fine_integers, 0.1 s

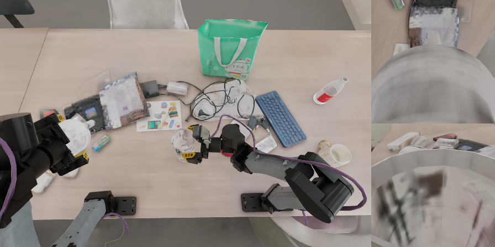R 213 11 133, 13 97 -20, 98 -15 -9, 82. L 175 319 344, 61 4 -79, 72 40 57, 90. Camera 4 21 850, 37 -2 -93, -3 -100 1
21281,1074,13327,-15140,-11977,-11317,8220,17452,31909,34369,13873,21603,5179,8998

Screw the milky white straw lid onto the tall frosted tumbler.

21366,5685,17525,-17763,-8543,-8857,7198,17452,31913,34366,13873,21607,5178,8343
